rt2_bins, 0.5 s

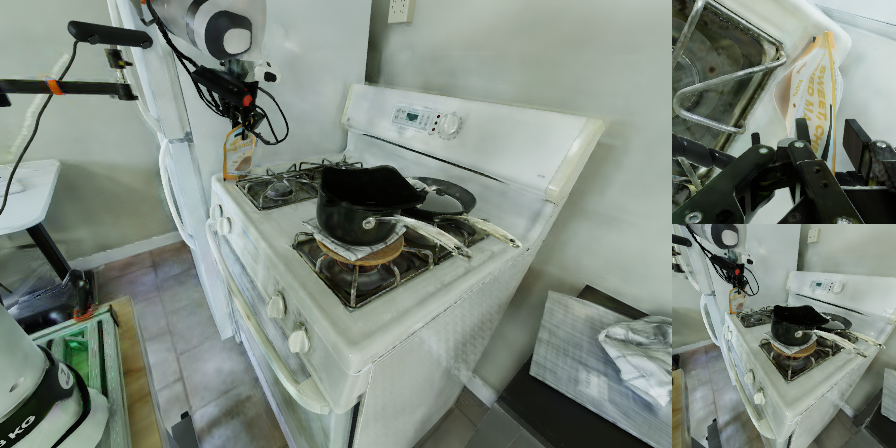R 486 434 156, -3 38 -92, -47 81 35, 31. Camera 213 -364 349, 54 66 -52, 79 -61 4

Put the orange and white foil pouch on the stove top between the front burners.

0 128 130 127 128 128 127 255
